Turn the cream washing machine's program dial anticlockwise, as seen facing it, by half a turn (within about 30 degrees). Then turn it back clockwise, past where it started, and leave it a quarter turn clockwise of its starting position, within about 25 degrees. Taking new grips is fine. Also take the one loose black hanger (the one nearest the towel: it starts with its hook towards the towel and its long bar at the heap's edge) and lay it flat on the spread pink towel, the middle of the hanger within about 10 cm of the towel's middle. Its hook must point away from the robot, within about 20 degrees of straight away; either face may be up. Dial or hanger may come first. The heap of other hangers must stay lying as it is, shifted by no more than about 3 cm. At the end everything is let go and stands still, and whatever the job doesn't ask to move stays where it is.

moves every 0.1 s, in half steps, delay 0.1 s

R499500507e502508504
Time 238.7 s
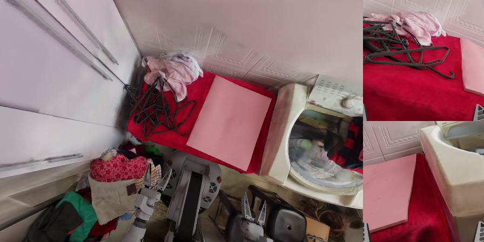C582 R591694177530537588588525459119e507653039 L464696215528537589594471482119e429650056

R495500524504494498500e510528513
R491496550508488499500e520558531
R489494570510484498500e531582550
R491484589512482497500e540596567
R497474602514480496500e550602585
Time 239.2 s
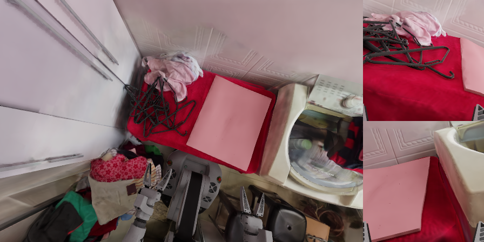C582 R588694187522533592591527468119e512664047 L464696215528537589594471482119e429650056

R503462608515480495500e555598600
R508450608515482495500e557588610
R513440604515484495500e559572614
R517436593515488495500e555556611
R517438578514490496500e550540598
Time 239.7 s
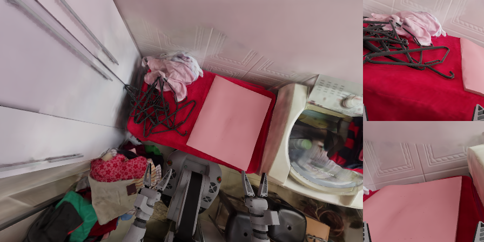C582 R589684213508521597596526487119e525685070 L464696215528537589594471482119e429650056

R515448559510492498500e541526578
R512466536505496498500e527516552
R506484515e512506523
R503496503
hold
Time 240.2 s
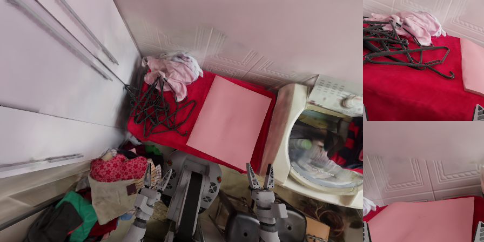C582 R591675223503515599596526493119e532691084 L464696215528537589594471482119e429653058

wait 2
R502502499500500500491 L507500530500500500491
R502502499500500500491 L512502558500500500491
L519494574e474608586
Re516504486 L515492548e461562561
R500500500500500500490e521504484 L518492547503504501491
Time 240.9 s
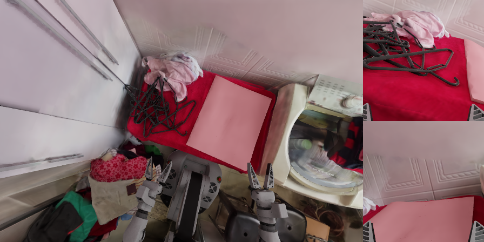C582 R591675223503515599596526493109e532691084 L466697225527538589594471483109e427665067

R501504497500500500490 L520500561501502502491
R500500500 L526496574
L518492547e486546567
R498498501500500500491 L522492545501504502490e481540572
R498500501500500500491e521504484 L521498558500504504490
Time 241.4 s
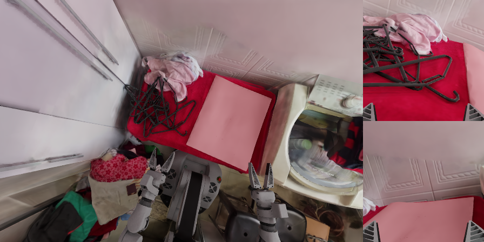C582 R591675223504515599596525493097e534691083 L470697238528538588594472482098e425680085

Re521504484 L529492572501504502500
L520492546
R500498500500500500490 L522492545501504502489e495522568
R500498500500500500490 L530498554500506504489e493524588
L532494569501506506500
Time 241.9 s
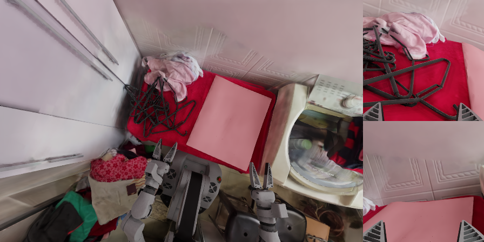C582 R591675223503515599596525493081e536691081 L476697251530539587594474479082e426689104

L523494542
R500500500500500500491e515502489 L525492542502506504490
R499500498500500500491e515502489 L536500552499508507490
L539498564499510507495
L521494543500506504500e485496566
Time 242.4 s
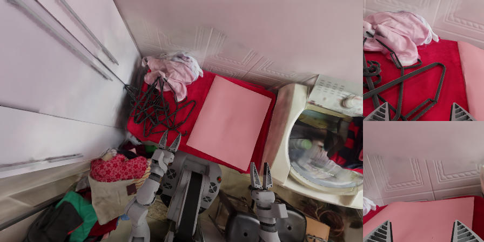C582 R591675223503515599596525493069e537692079 L483697264533541585594478474069e427692124

R502500499500500500490 L525496542501508506488e479490568
R500500500501500502490 L534500553499512512488
L542498560499514512500
L526494539501508506500
R500500500500500500491e513502494 L522498536500510509489e473474564
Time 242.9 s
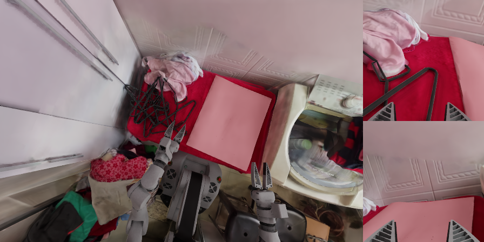C582 R591675223503515599596526493059e538692079 L491697275537545581593484466056e425689144

R500500500500500500491e513502494 L531506541497514514489e467464580
L523502547500512515495
L519500538500512511500
R500500500500500500490 L516502528500512509491
R500500500500500500490 L512502523500508509490
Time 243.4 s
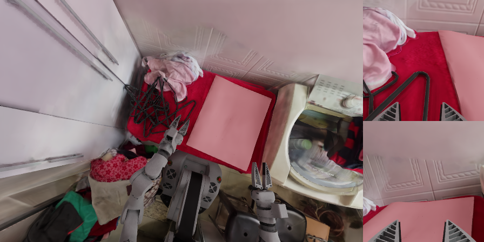C582 R591675223503515599596526493047e539692078 L498699284542550576589492456042e420682159

L511500519499506507500e476464541
L509502516499506507500e470464537
L497498519501504506500
L501498513500504504500
L507500510500504504500
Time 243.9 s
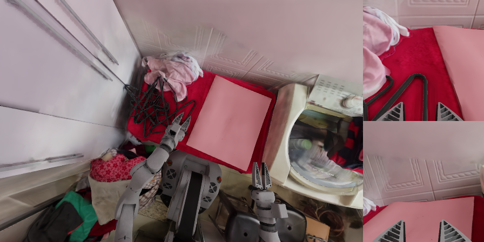C582 R591675223503515599596526493039e539692078 L501700288543553573587497451035e415675168

L508502508500506504500e479472522
L506502508500506504500e475468522
L495498513
L497498508
hold
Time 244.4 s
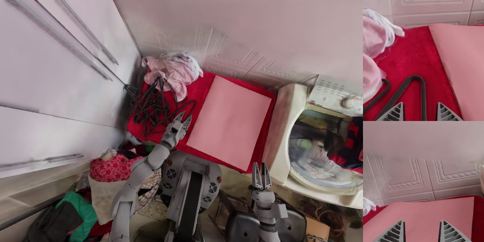C582 R591675223503515599596526493039e539692078 L502700289544555571585499448035e412670172

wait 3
L513518510
L523532518
L517528519
L511520519
L510518518e496484515
